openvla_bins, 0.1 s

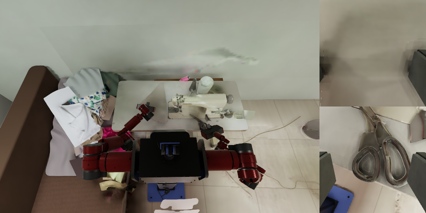R 385 180 1393, -23 -18 96, 93 -34 16, 63. L -104 19 1543, 12 4 99, 97 18 -13, 78. Camera 1375, -2 -48 -87

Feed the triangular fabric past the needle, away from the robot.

128 128 128 128 128 128 205 128 121 132 131 128 128 254
